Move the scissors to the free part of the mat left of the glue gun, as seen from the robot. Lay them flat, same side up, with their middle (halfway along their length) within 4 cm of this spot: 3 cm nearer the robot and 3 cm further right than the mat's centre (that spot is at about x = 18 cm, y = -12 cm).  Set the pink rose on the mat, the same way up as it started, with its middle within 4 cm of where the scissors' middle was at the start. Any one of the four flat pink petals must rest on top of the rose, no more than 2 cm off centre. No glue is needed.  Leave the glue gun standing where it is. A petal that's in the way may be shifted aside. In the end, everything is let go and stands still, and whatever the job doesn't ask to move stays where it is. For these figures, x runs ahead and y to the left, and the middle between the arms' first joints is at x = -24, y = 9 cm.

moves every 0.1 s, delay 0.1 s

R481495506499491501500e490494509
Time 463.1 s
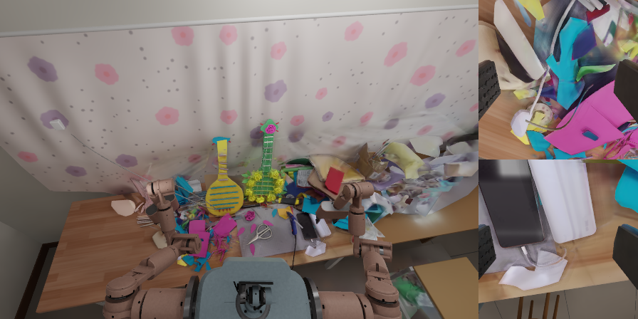C551 R614790378500600505600500499082e631757332 L406790381502600504575496566082e427759337

R440482519498471504500e467479528 L502501499
R413469525498458504500e450465540 L502501499
R428470518500466501500e457467532
R465484507500485500500e479483514
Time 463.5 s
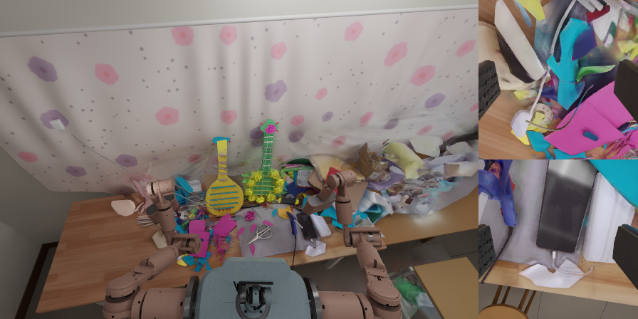C551 R591782385497600501592503539082e621750341 L406790381502600504575496566082e427759337

R491495502500497500500
R498500500
R498500500
R498500500
R498500499
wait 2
R498501500500498500500e499500500
R493503501500493500500e497501500
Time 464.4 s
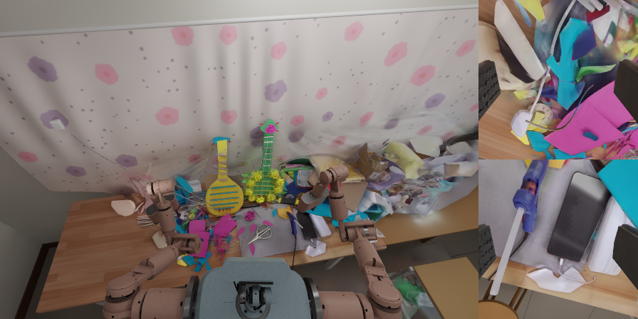C551 R586780387497600501588502547082e616746344 L406790381502600504575496566082e427759337

R486507501500488500500e494501500
R480510500500483500500e490502500
R475512499500477500500e487502500
R470515498500474500500e485502499
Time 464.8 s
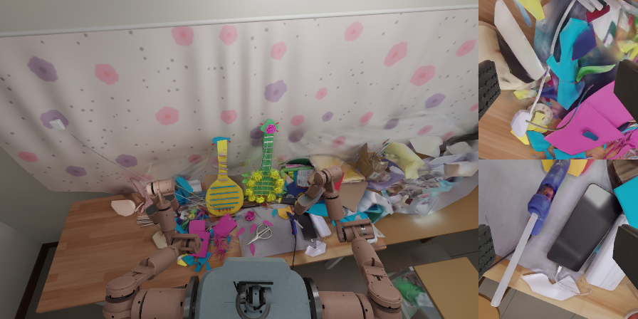C551 R580783387497600500576502565082e613746344 L406790381502600504575496566082e427759337

R466517497500471500500e483502499
R464518496500468500500e481502499
R462519495500466500500e480502499
R461520493500466500500e479502498
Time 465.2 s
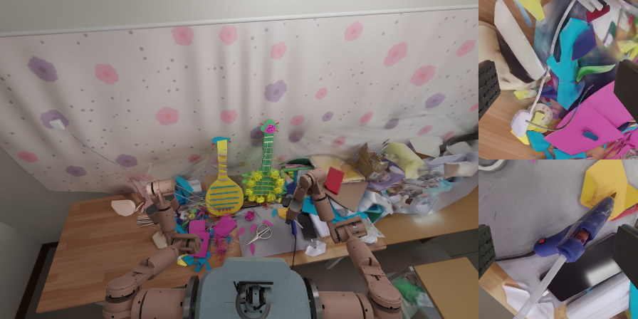C551 R566791386497600499538502592082e606747344 L406790381502600504575496566082e427759337

R462520492501466499500e480501498
R463519491501466499500e481501498
R465518490501468500500e481501497
R468516490501470500500e483501497
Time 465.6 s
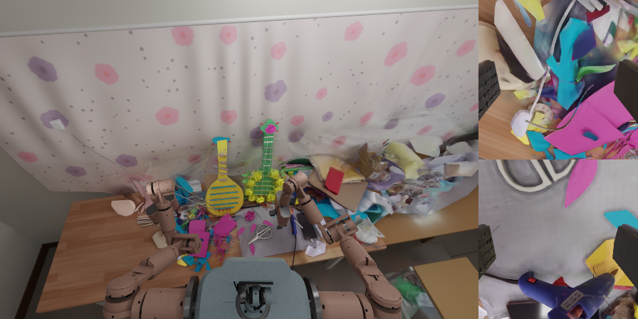C551 R550799383499600499487501599082e598748343 L406790381502600504575496566082e427759337

R472515491501473499500e484500498
R476513492501477499500e486499498
R481510493501481499500e489500498
R486507494500486500500e492500498
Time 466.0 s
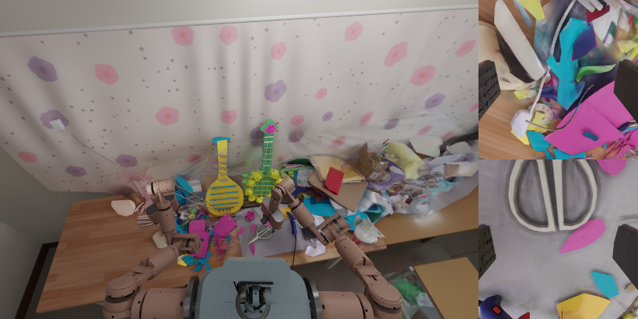C551 R539805380500600500451500587082e592748342 L406790381502600504575496566082e427759337

R492504497500492500500e495500499
R497502499e498500500
hold
hold
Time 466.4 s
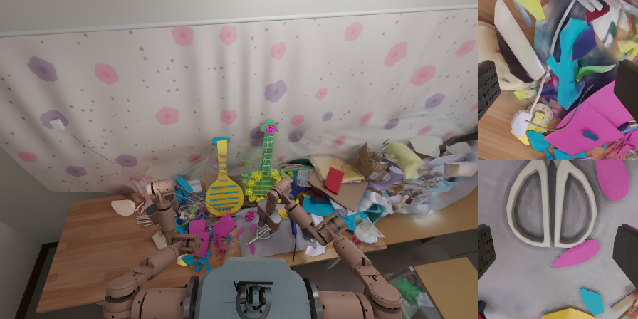C551 R536807379501600500442500581082e590748342 L406790381502600504575496566082e427759337

hold
hold
R499506498500500500460
R497511496500500500460
R497513496500500500478
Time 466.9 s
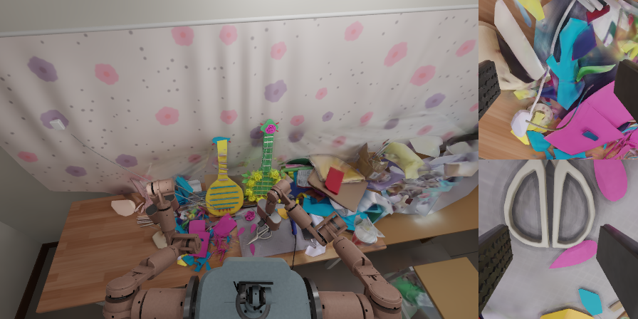C551 R536807379500600501442500581058e590748342 L406790381502600504575496566082e427759337

R497514496500500500490
R497514496
R498509497
R500510498
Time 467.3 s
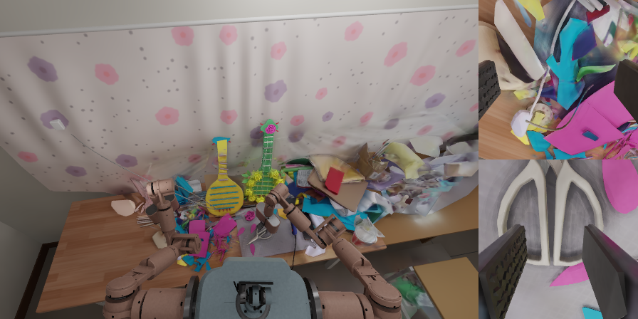C551 R535813378500600501442500581037e590751340 L406790381502600504575496566082e427759337

R500513499
R500515499
R500511500
R500508500
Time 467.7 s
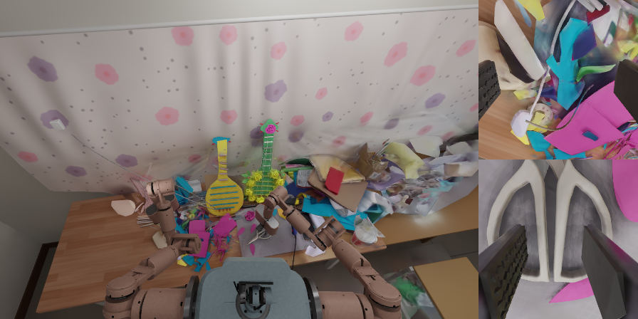C551 R534817377500600501442500581037e590752338 L406790381502600504575496566082e427759337

R500504500500500500476
R500502499500500500476
R500501500500500500491
R500500500500500500494
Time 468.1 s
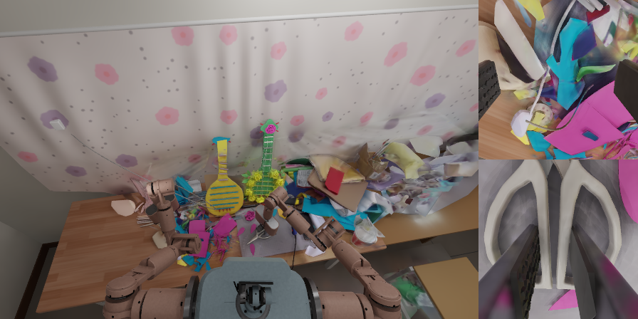C551 R534819377500600501442500581019e590753338 L406790381502600504575496566082e427759337

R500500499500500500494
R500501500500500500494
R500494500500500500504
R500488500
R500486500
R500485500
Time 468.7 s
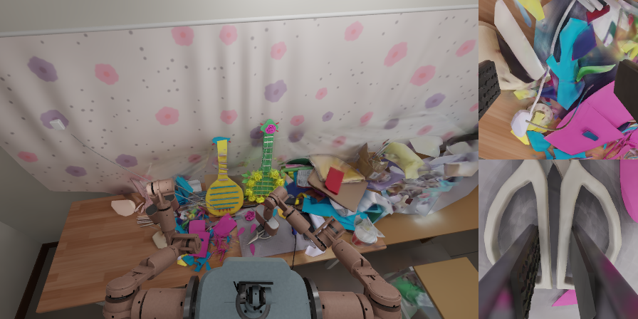C551 R534818377501600500441500581019e590752338 L406790381502600504575496566082e427759337

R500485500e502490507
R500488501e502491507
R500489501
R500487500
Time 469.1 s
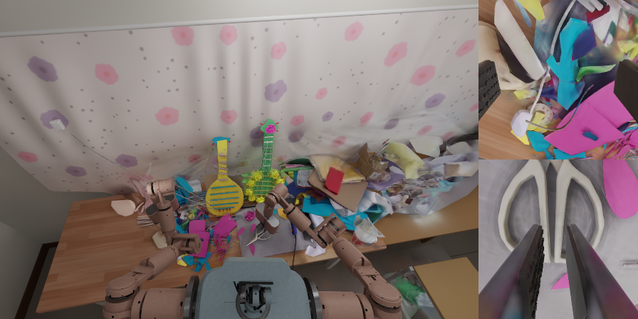C551 R534812377500600500442500581014e590750341 L406790381502600504575496566082e427759337

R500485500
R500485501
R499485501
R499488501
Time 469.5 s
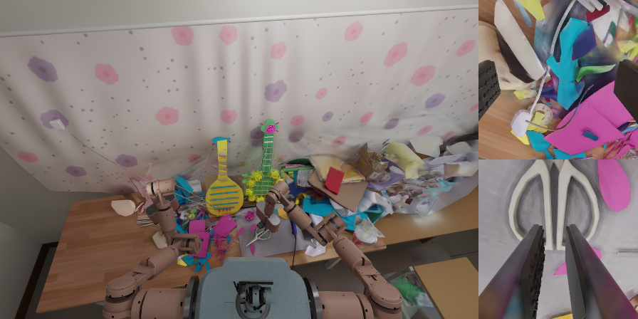C551 R535807377501600500442500581013e590748342 L406790381502600504575496566082e427759337

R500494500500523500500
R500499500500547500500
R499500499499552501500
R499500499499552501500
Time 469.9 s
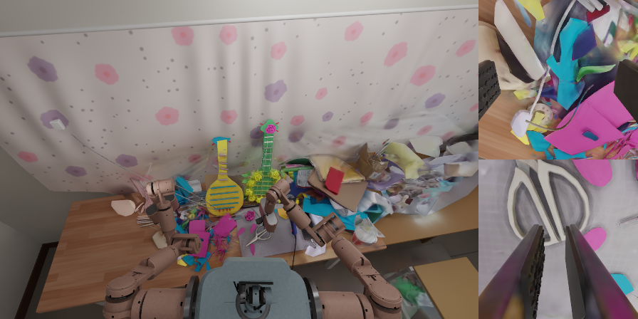C551 R535804378501600501484499599013e587748341 L406790381502600504575496566082e427759337

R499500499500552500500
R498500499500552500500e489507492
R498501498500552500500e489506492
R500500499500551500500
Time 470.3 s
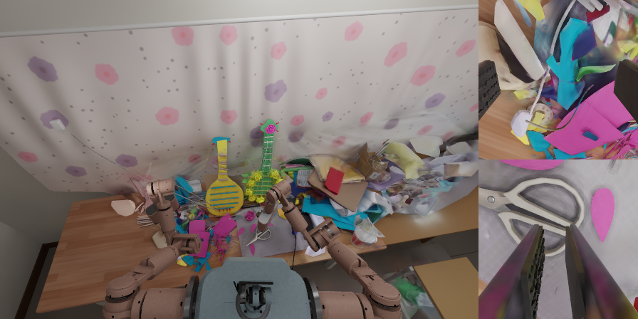C551 R534804377501600501554499584013e582752337 L406790381502600504575496566082e427759337

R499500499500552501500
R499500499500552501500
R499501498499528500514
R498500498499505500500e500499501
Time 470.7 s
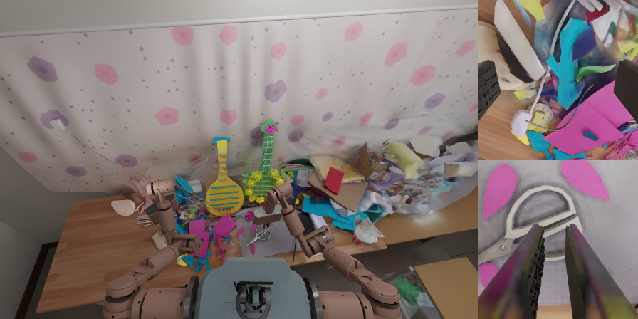C551 R535804378501600501598499519013e575755332 L406790381502600504575496566082e427759337

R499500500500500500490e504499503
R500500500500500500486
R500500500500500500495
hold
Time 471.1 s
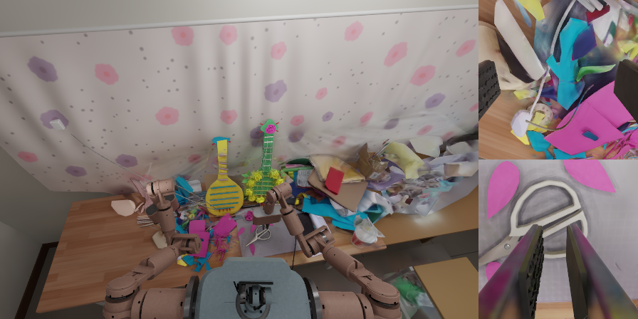C551 R534804377500600500599500515014e575755332 L406790381502600504575496566082e427759337

hold
R500500500500477500540
R500500500500453500540
R502499501500448500516
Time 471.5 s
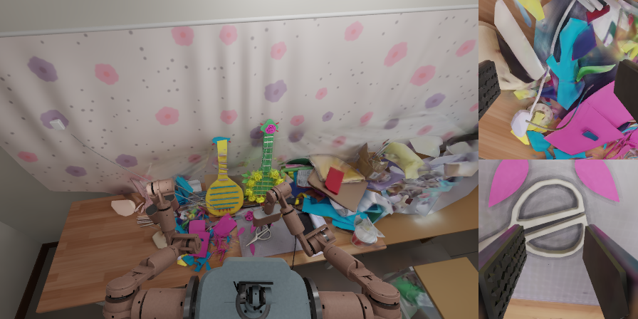C551 R533804376500600500592500540046e577754334 L406790381502600504575496566082e427759337

R502499502500448500500
R502500502501448500500
R502500501501448500500
R501500501500448500500e518484514
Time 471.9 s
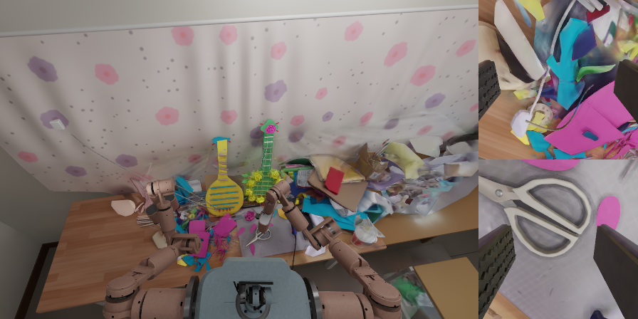C551 R534804376500600500543500590054e584751338 L406790381502600504575496566082e427759337

R501499501500448500500e516483514
R502499502501448499500
R502499501501448499500
R501499501500471500500
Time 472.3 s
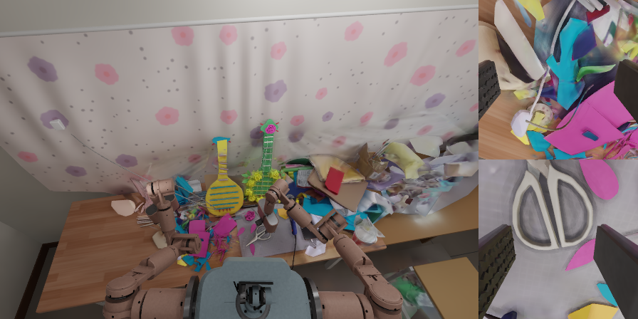C551 R534804376500600500453500588054e590745344 L406790381502600504575496566082e427759337

R501500501500495500500
hold
hold
hold
R500506500500500500482
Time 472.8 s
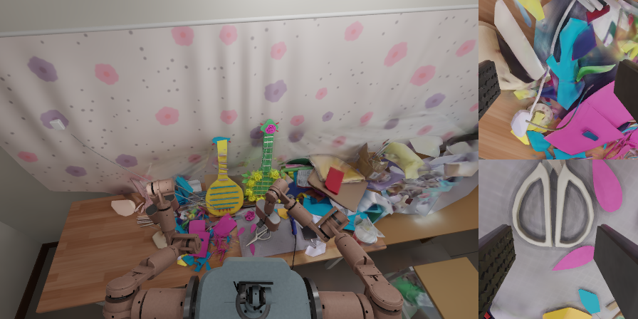C551 R534804377500600500441500580054e592743345 L406790381502600504575496566082e427759337

R499512499500500500482
R499513499500500500492
R499514498
R500515498
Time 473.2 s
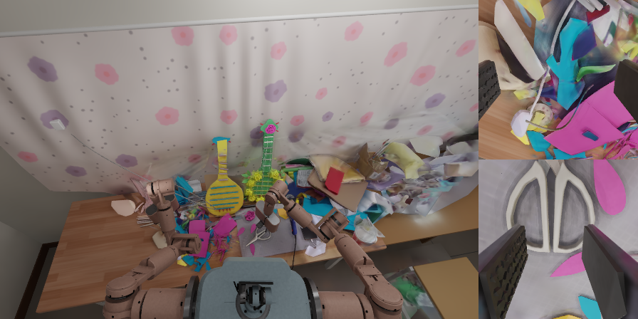C551 R533808377500600501441500581037e592744344 L406790381502600504575496566082e427759337

R500515498
R499514498
R499512498
R500512499
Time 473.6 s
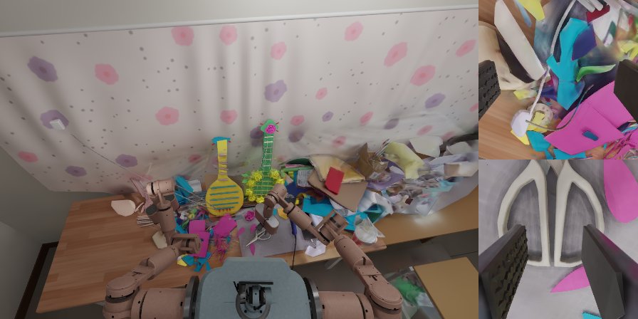C551 R533814376500600501441500581036e592747342 L406790381502600504575496566082e427759337

R500514499
R500514499
R500511499
R500509500
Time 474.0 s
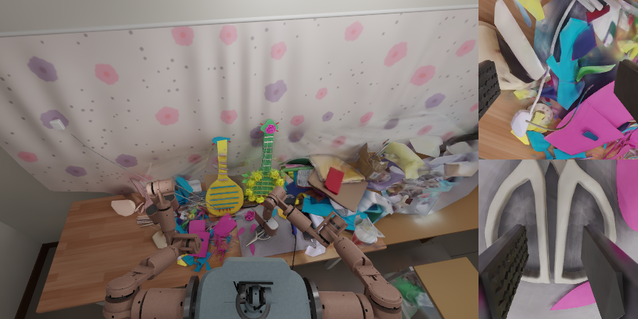C551 R533819376500600500441500581036e592749341 L406790381502600504575496566082e427759337

R500505500500500500477
R500501499500500500477
R500500500500500500491
R500500500500500500494
